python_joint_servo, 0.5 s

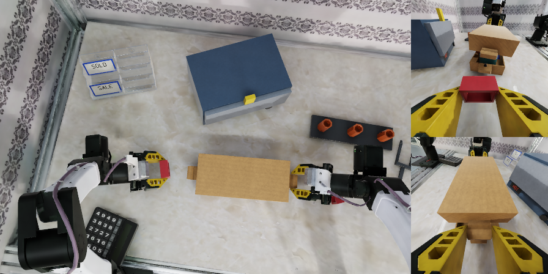R joints 4 103 58 -35 -60 -84, 311 -139 88, 3 86 -50, 100 2 9, 36. L joints 14 110 47 -28 76 93, 301 218 57, 23 -94 -26, -97 -24 0, 46. Camera 188 83 946, 24 3 -97, 13 -99 0
right.servo_j([0.075, 1.801, 1.011, -0.612, -1.045, -1.472])
right.gripper.move(0.036)
left.servo_j([0.249, 1.925, 0.814, -0.497, 1.323, 1.619])
left.gripper.move(0.046)

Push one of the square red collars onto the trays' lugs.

right.servo_j([0.061, 1.838, 1.019, -0.608, -1.042, -1.478])
right.gripper.move(0.000)
left.gripper.move(0.000)
